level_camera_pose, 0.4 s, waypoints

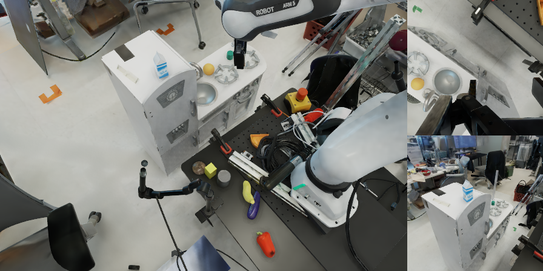R 126 657 619, 15 99 2, -19 5 -98, 69. Camera 1281, 0 89 46, 100 0 0
R531664405515599502481505402069

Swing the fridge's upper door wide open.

R517667409510599502505502400064
